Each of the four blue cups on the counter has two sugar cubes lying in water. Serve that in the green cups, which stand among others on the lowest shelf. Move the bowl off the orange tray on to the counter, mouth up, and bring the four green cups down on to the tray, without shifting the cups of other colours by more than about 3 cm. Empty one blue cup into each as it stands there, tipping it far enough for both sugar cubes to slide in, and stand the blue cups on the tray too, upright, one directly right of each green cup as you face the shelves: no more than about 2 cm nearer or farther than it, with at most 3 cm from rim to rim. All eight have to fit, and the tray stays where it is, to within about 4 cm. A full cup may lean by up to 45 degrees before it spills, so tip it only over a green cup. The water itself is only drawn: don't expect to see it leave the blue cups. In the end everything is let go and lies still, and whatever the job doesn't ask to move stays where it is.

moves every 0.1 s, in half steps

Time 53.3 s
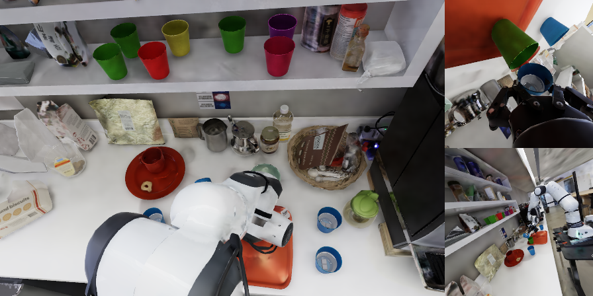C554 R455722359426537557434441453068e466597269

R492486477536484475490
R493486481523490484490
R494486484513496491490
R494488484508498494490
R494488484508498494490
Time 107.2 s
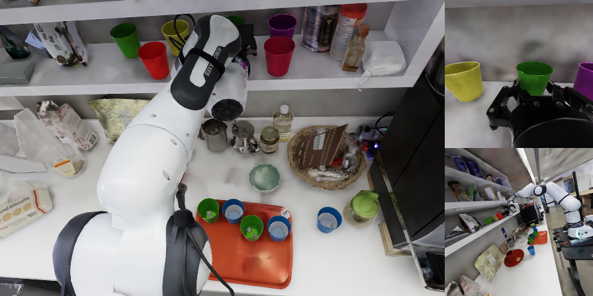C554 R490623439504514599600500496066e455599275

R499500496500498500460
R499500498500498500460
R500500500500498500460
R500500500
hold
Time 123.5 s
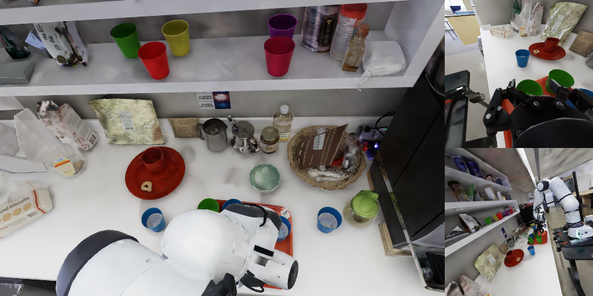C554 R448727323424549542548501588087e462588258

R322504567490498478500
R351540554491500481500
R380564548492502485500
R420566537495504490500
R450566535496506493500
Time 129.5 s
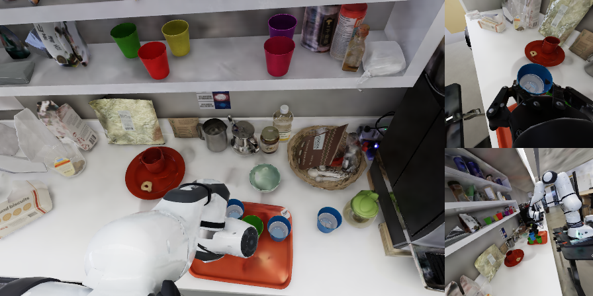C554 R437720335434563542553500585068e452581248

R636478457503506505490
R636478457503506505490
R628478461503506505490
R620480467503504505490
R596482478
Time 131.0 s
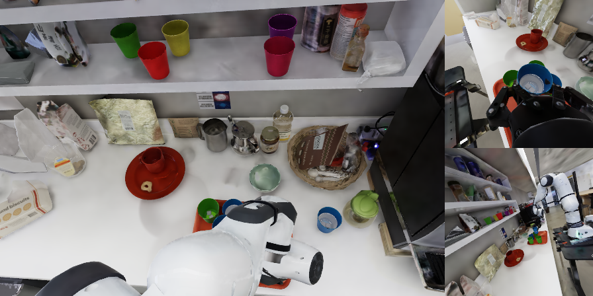C554 R473718324436561546558499581068e462582246

hold
hold
hold
hold
hold
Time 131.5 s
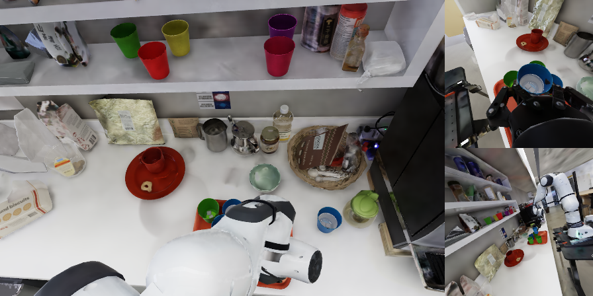C554 R473718324435561546558501581068e462582246

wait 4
R481500513512492493490
R462500524522484488490
R435500543537472482490
R416500559547466476490
R418502553560458467490
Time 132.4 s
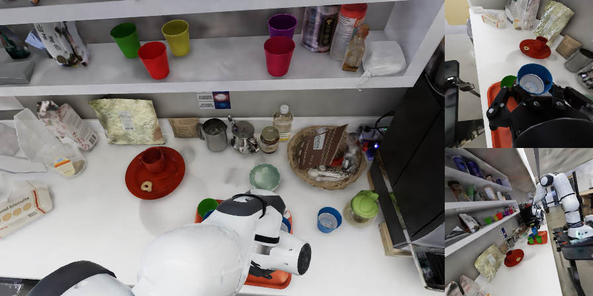C554 R464716330433558546545483588068e460582247

R429508542570452462490
R454512522580446455490
R474514505587444453490
R482518497591442452490
R482518497595442453490
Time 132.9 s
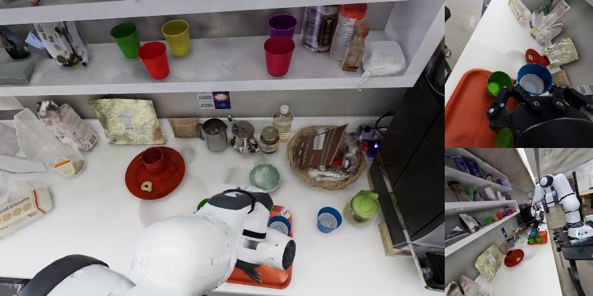C554 R455718333430554547501435576068e459583251

R483522495598444452490
R483528495600446452490
R483524493602448451490
R484518491602448451490
R484510489602450451490
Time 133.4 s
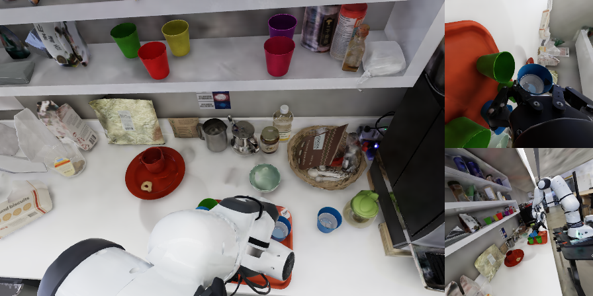C554 R452722331426546550457412519068e462586256

R483502487603452449490
R484494483605456449490
R485488481607458448490
R487488480602464451490
R491488481595468455490
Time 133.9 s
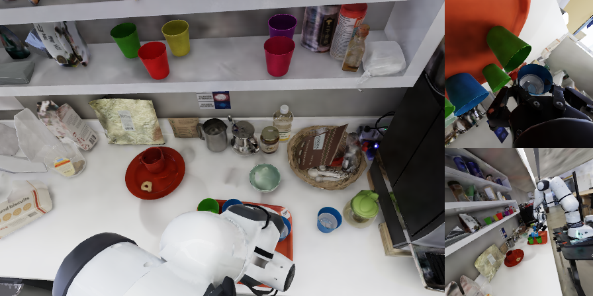C554 R450721327423538551438438453068e464588257

R494490486580476463490
R495492488565482469490
R497494495544490479490
R496496499528498489490
R498496501518502495490
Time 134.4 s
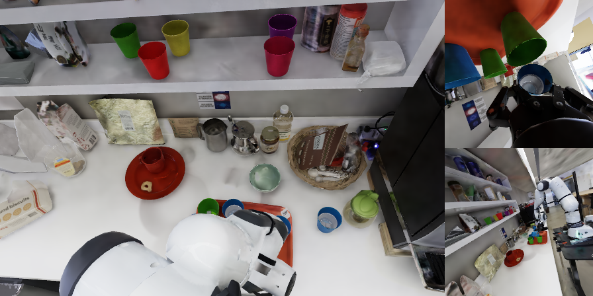C554 R449721325422534553437464431068e465588257

R498496501513502498490
R499496502511504499490
R499496502511504499490
R499498502509504498490
R498498501506504500490
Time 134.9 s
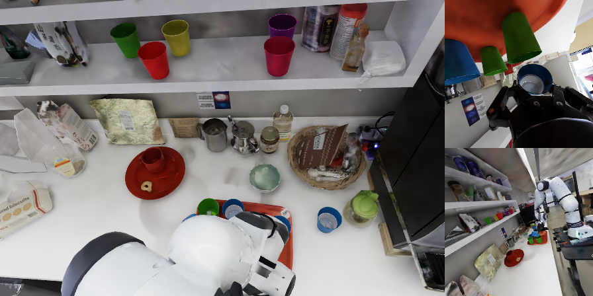C554 R449720325423533555436467430068e466588257

hold
hold
hold
hold
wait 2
R503500505485506508490
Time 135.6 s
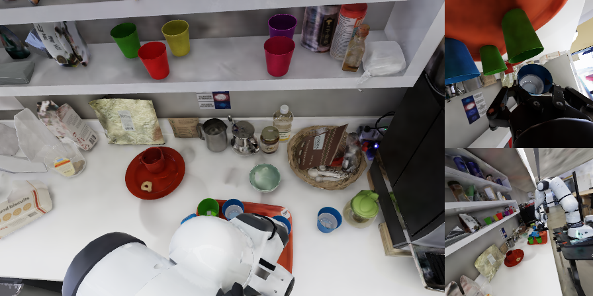C554 R449720325423532556436468431068e466588257

R504502509470512516490
R505504518442524533490
R507506525421532543490
R511512533401542552490
R514516537389546557490
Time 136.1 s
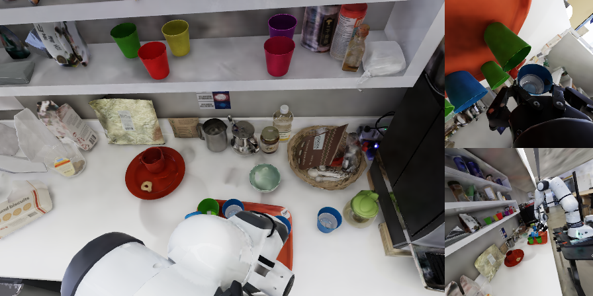C554 R450721328425534556440430462068e466588257

R517510534383552559490
R518506530385554558490
R514500523413540541490
R516486517413544541490
R515478513410546542490
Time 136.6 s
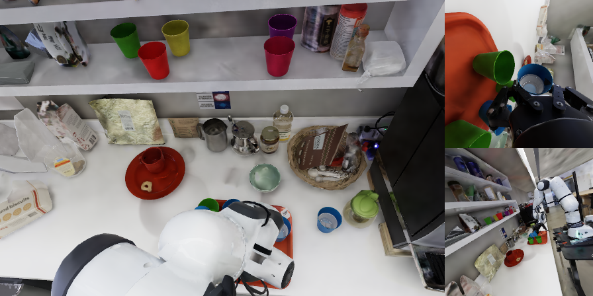C554 R453722332428542555468409527068e464587257

R514478508423538534490
R516474503418544538490
R520476497408552544490
R543482475405570553490
R562488453406584558490
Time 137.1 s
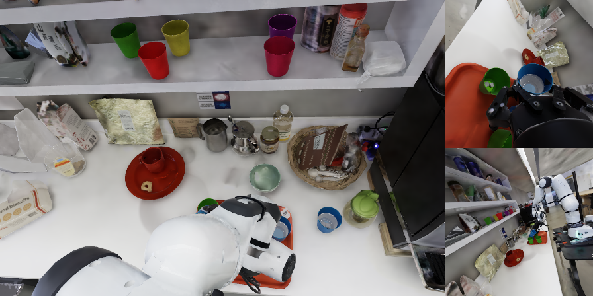C554 R457719333432549555511433573068e461584252

R578492433410594559490
R588492426414602560490
R585500429423600557490
R577508437430596552490
R551540455449568537490
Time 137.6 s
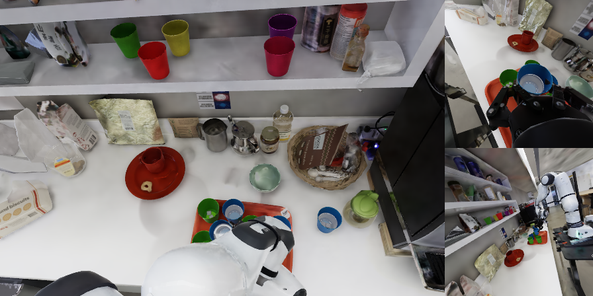C554 R472721322449557564571486569068e462581244

R529568471468544524490
R515594486480524513490
R512618493485512508490
R511614499491504504490
R508604507493500502490
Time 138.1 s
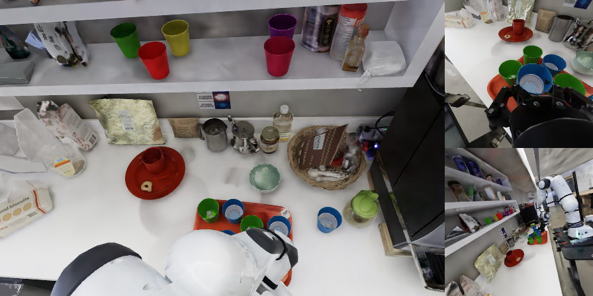C554 R474733318453559566581498559068e465585252

R510582509
R510562509
R510538509
R510522509
R508510509
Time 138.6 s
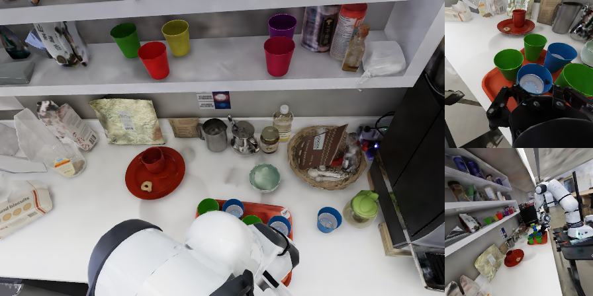C554 R474744319453560564580500559068e469593263

R508504507
R507502506
R507504504
R505504504
R504504501
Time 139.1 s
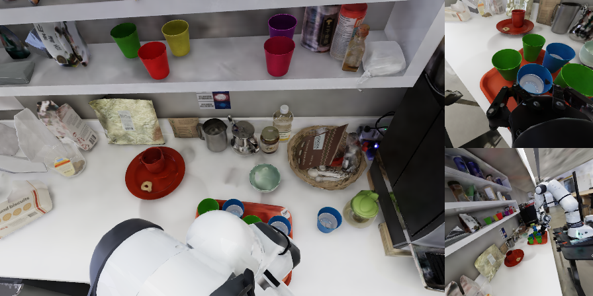C554 R475744320453560564581499559068e469593263

hold
hold
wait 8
R500502500500500500514
R500502500500500500514
R500502500500500500514
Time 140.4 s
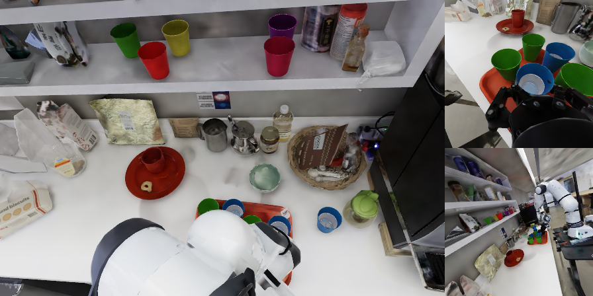C554 R475745320453560564581500559077e469593263

R500502500500500500508
hold
R498494501
R498492501
R498492499
R498492499
R500492500
R500492500
R511478484
R522464469
R540436441
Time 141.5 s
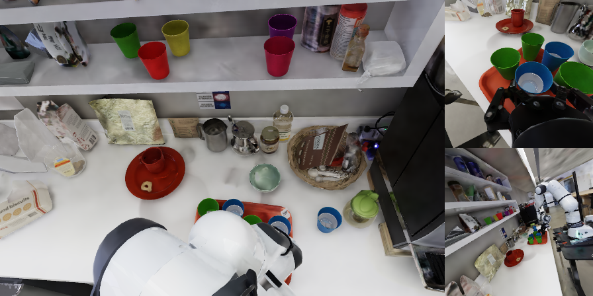C554 R477744318453560564581499559081e470592261

R553410418
R547378424499500502505
R532354441501502502505
R509364463501502502506
R494384477
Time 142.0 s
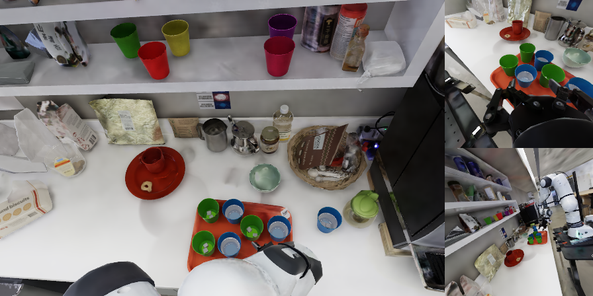C554 R486725309452559565580499559087e467582243

R488426484
R488464484
R492490483494500498500
R495504482492500498500
R498508485492500498500
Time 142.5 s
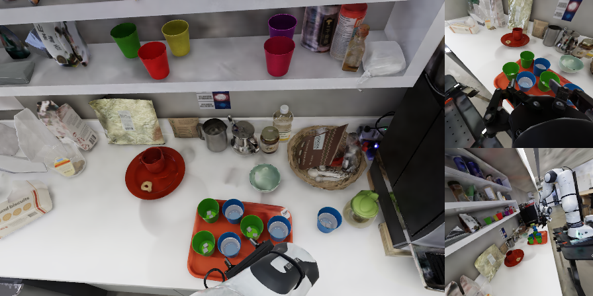C554 R484718309453558567581498559088e462578232

R500506485492500498500
R500502492
R499500496
hold
hold
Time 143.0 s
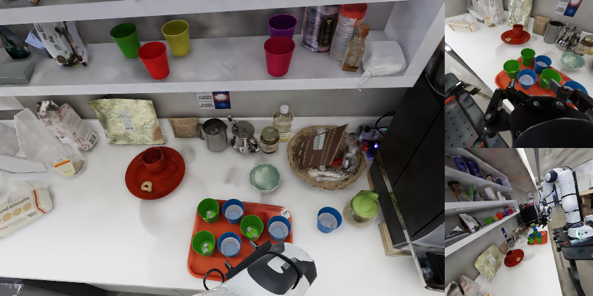C554 R484718307453560565581499559088e461578231

R501500504e499500502
R507498519495500496500e496500505
R516496544490500491500e492500512
R523486578486500485500e488500519
R522474617483502480500e481502528
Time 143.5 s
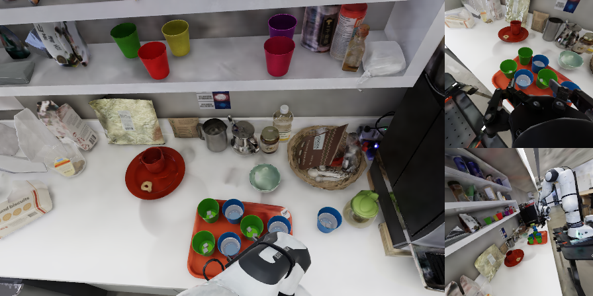C554 R487717312457566562581498558088e459578231

R513458654484504477500e475502534
R498438685486510475500e472502540
R473412713493516475500e467504540
R441386731503520476500e463504541
R400358740512524481500e459504540
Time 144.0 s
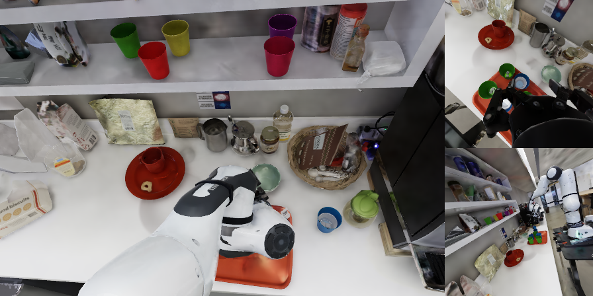C554 R484700347475576560584486552088e453577234

R414398671511518491500e471504533
R386384662518520497500e470504531
R356364656522524504500e466506530
R308324663530528511500e461506528
R338370619524520511500e469506526
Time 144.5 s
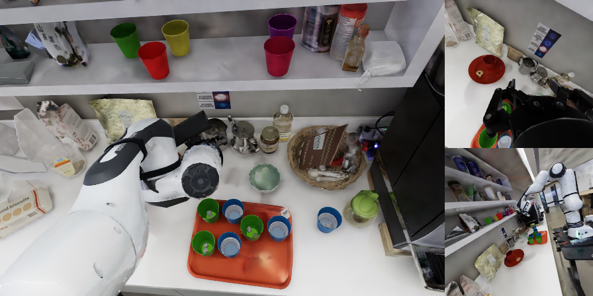C554 R459669378488566574590476536088e446577235

R311364597526518518500e466506523
R303360574528520525500e467506521
R280338560532520534500e463506518
R327388541521514527500e473506521
R331398523518510530500e475506520
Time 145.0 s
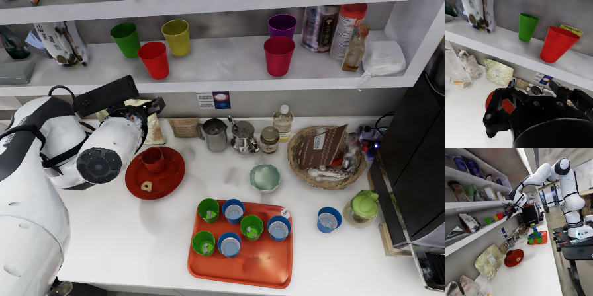C554 R422636388490547588596482520088e439577234

R347410509515510534500e478506519
R350412500515510536500e478506519
R364428495512506531500e478506519
R399462497506504523500e483506522
R442498506500500515500e489506524
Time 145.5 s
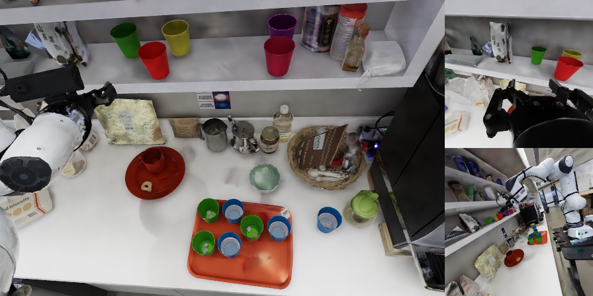C554 R399615384488534593599497514088e436577232

R473522515496500507500
R488536519493498504500
R490538520493498502500
R488538519493498502500
R484538518494498500500
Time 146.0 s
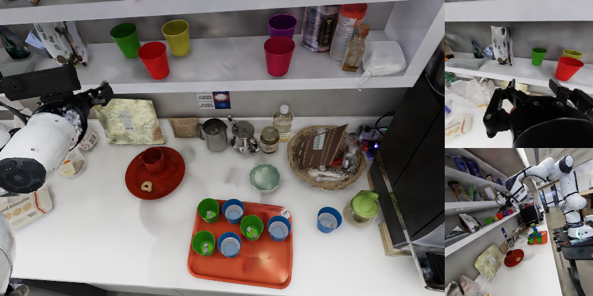C554 R399615384488534593599499513088e436577233

R484536518494496500500
R485528516496496501500
R488516513
R493502508
R497494503
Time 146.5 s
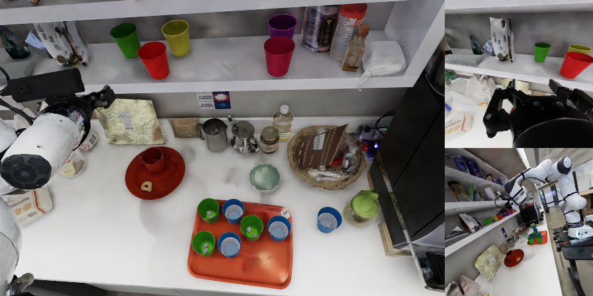C554 R397620387487536592599500514088e435578236

R500492500
R502494499
R503498497
R503500497
R506500495
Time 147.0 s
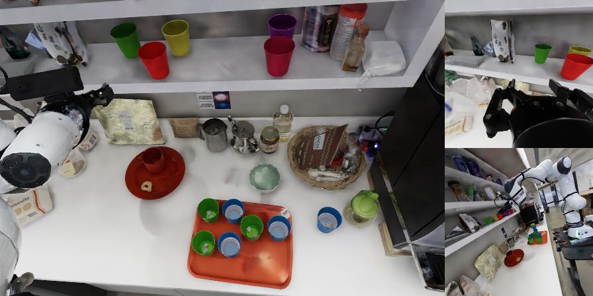C554 R396619387487536593599500514088e435578236

R504502495
R504502495
R502500494
R500502494
R500502494
R504504514502502501500
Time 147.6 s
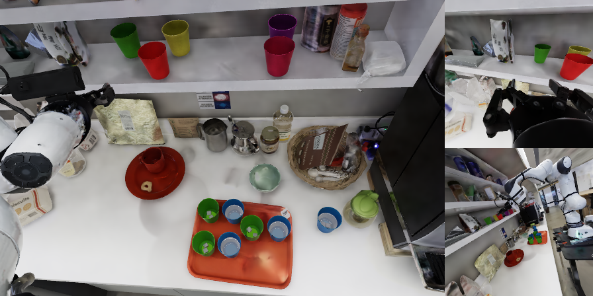C554 R397619387487536593599500514088e435578236

R508504538504504499500
R516510573506508500500
R523520607508512500500
R529524636512514501500
R533524656514518502500
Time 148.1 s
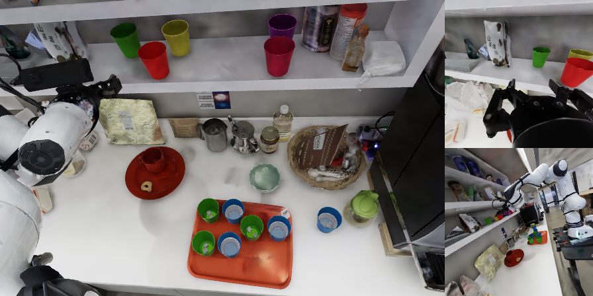C554 R399619396488533594599499513088e434580242

R535522665518520503500
R534518668520520502500
R530510661520518502500
R528506654518518501500e450598629
R527500643518516501500e443600615
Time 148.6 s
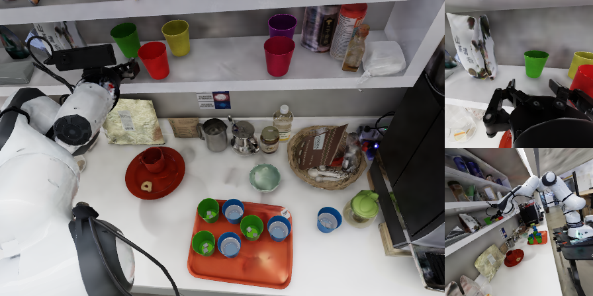C554 R405624421494527596600500506088e431590264

R519494635517512499500
R502494615515508498500
R496494599513506500500
R488492567511506499500
R483492545509504496500
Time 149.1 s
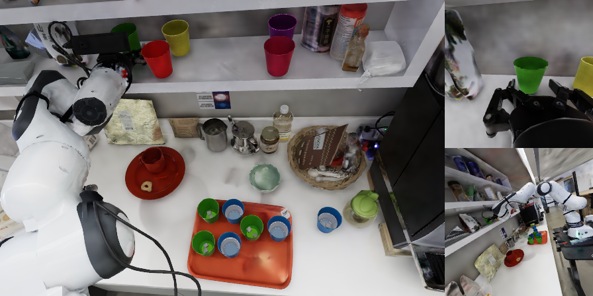C554 R411625439499522598600502501088e424603276

R478490527508502494500
R478492517506500493500
R482496511506500495500
R487498509504502495500
R488500507504502495500
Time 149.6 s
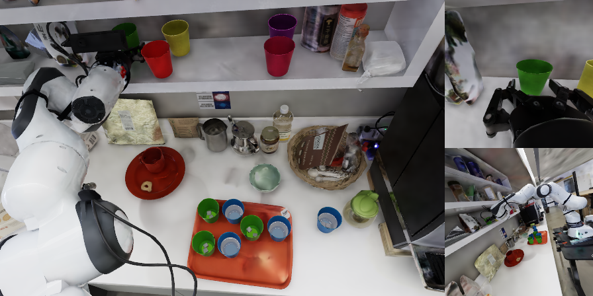C554 R409624441499520598600501501088e422606278

R490498505
R494496505
R504496501
R511498499
R509498496
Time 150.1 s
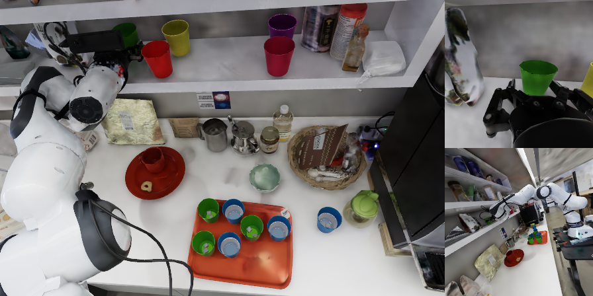C554 R408624442499519598600499501088e420608279

R506498495
R503500497
R501502496
hold
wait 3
R499502498499500502460
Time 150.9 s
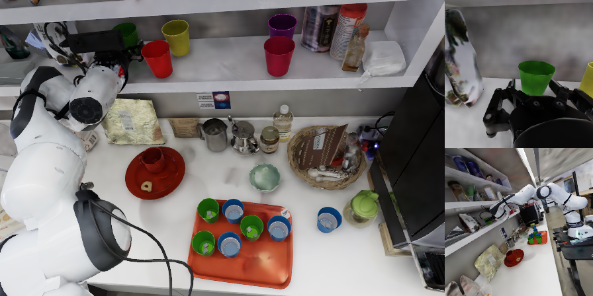C554 R409624442501518598600499500087e420608279

R499502498499500502460
R499502498499500502460
R499502498499500502460
R499502498499498502460
R499502498499498502460
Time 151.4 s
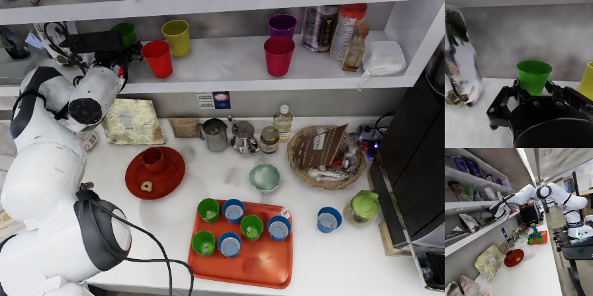C554 R408624442501518598600500499065e421608279

R501502498498498499460
R501502498498498499460
hold
hold
hold
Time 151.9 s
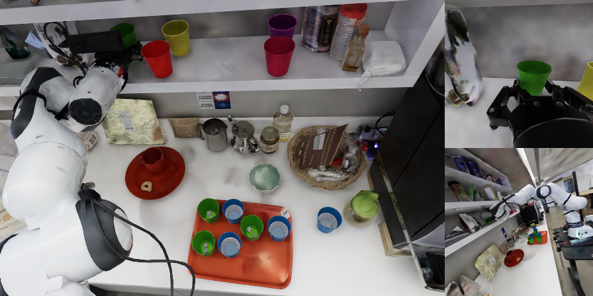C554 R408624441501518598600499499065e421607279

hold
hold
hold
hold
hold
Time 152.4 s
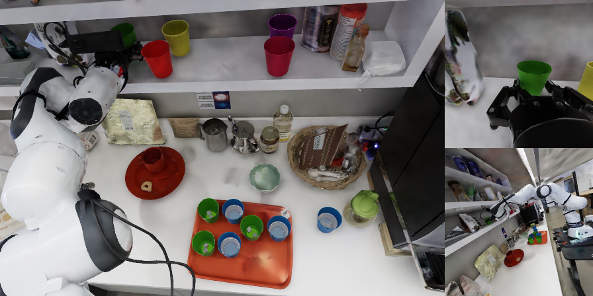C554 R408624441500518598600499500065e421607279

R491496487
R484488470500496500490
R468488438500490500490
R458488410499486502490
R460490396500486500490
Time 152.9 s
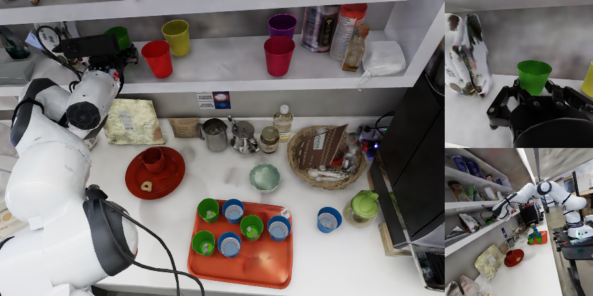C554 R403624436494519598600500506065e426601276

R465492392500488500490
R477498408502492501490
R490502428
R505502456e507476469
R512502474e501486484
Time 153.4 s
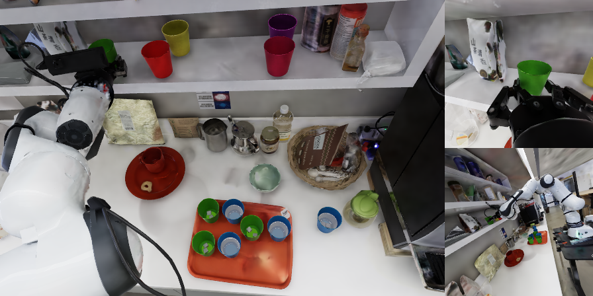C554 R397624423487520597599500513065e432593267

R516502488
R516502496502506501490
R515500500502506501523
R514500502502506501523
R512500501502506501523
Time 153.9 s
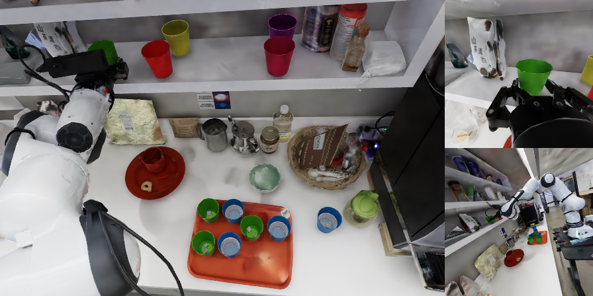C554 R398625421488520597599500512076e432592266

R512496503504506501517
R503484503506504502508
R498482506
R496486505
R496490507
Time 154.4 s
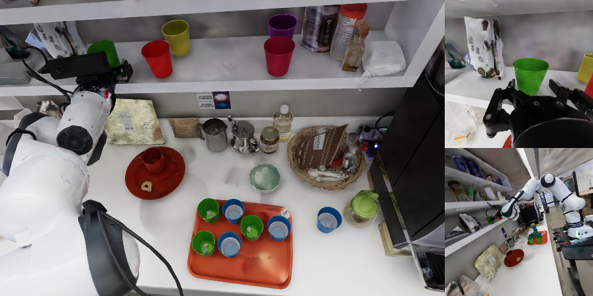C554 R399625421490519598599500510088e432592266

R498492508
R498496508
R498500506
R498502506
R497502503492494498500
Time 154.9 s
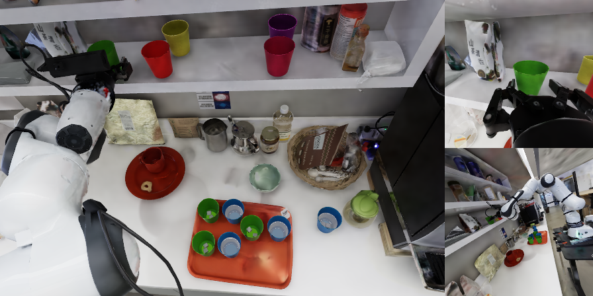C554 R399623421490518598599500510088e432592266

R498500501487490496500
R498496501477482493500
R501490498471478492500
R505484491469476491500
R503480484471476493500
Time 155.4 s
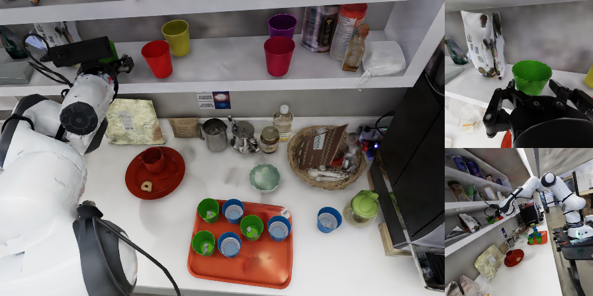C554 R399624424483530594598500518088e432590264

R499484481476480495500
R500492479481484494500
R501500482485490495500
R503506484488492497500
R502506486492494498500
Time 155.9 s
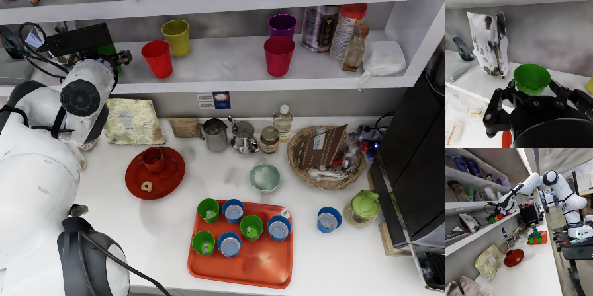C554 R398621423476538589597500526088e431588260

R504506487492496498500
R506504487494496498500
R506504487494496498500
R506502487
R508502488
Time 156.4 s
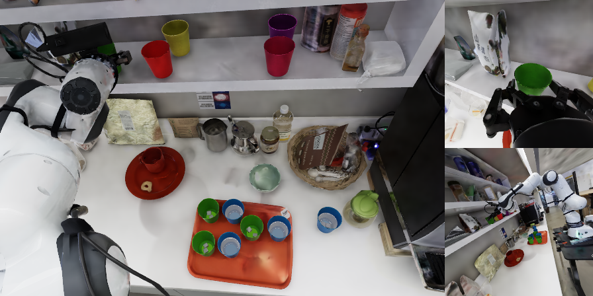C554 R398622423475540588596500527088e432588260

R509502490
R507504492
R504506493
R499504496
hold
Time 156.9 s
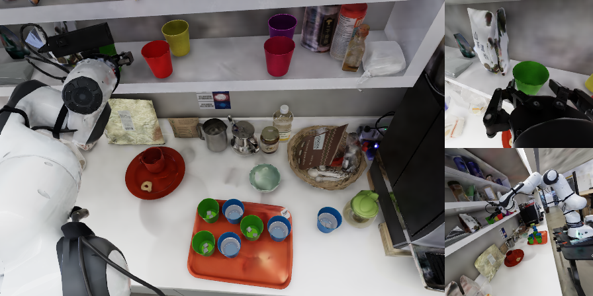C554 R399622421475541588596499528088e432587258

hold
R498498501
R498498501
hold
hold
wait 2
